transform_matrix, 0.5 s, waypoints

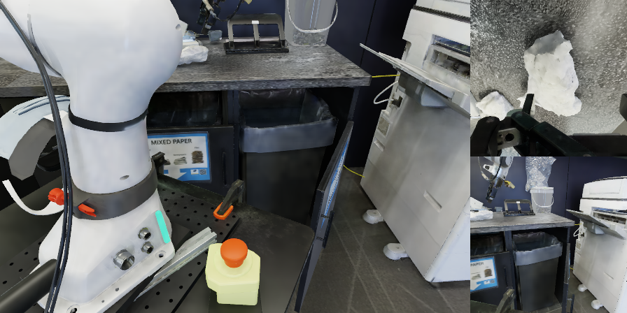R 685 318 127, -18 41 -89, -71 -69 -17, 88. Camera -225 -334 339, 72 41 -56, 49 -87 0
matrix: 0.686 -0.705 -0.181 0.685 -0.599 -0.688 0.410 0.318 -0.414 -0.173 -0.894 0.127; gripper: 0.088

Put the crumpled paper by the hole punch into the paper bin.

matrix: 0.725 -0.670 -0.158 0.705 -0.584 -0.720 0.375 0.335 -0.365 -0.180 -0.914 0.125
